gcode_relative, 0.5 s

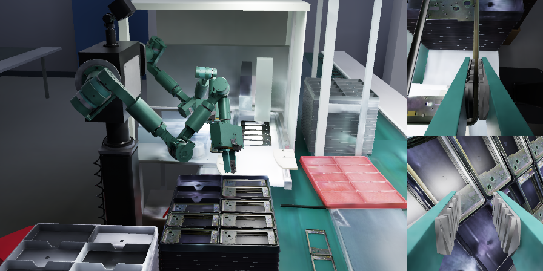R 466 -334 306, 14 -49 -86, -51 -78 36, 30. L 375 -23 318, 3 -63 -78, -100 -4 -1, 5. Camera 517 -1775 961, -10 93 -34, 99 10 0

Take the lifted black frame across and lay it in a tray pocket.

T1 G91 G1 X1.7 Y71.6 Z23.6 A14.5 B16.8 C46.6 S29.7
T2 G91 G1 X-8.6 Y-42.0 Z1.5 A-0.5 B0.4 C-9.9 S0.0
